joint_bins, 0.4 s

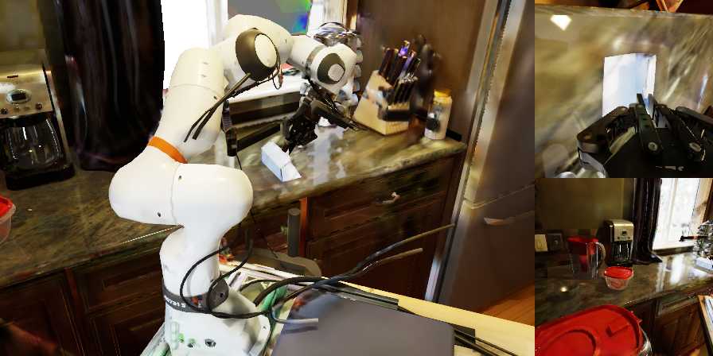R joints -76 50 -35 -71 43 81 -66, 626 -2 77, -39 40 -83, -55 62 56, 9. Camera -615 -390 708, 82 30 -49, 34 -94 0

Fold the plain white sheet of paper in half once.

115 148 133 156 130 124 131 0
